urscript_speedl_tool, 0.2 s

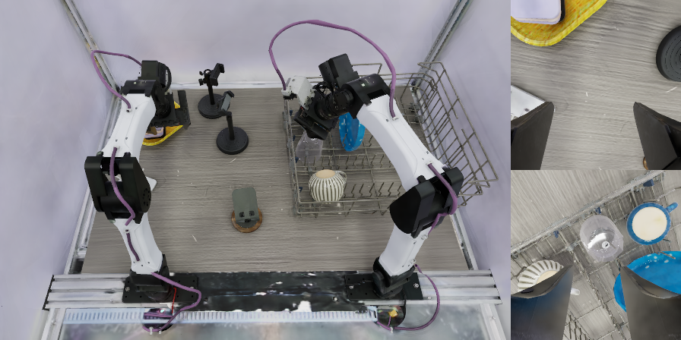R 149 727 557, -41 83 37, 40 -20 89, 51. L -272 807 614, -7 89 45, 99 -1 17, 86. Camera 968, -1 87 50, 100 1 0

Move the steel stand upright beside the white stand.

speedl(in_tool([-0.035, 0.071, -0.004, -0.73, -0.39, 0.18]), a=5) # right
rq_move(127) # right
speedl(in_tool([-0.178, 0.120, -0.152, -0.01, -0.10, 0.03]), a=5) # left
rq_move(0) # left
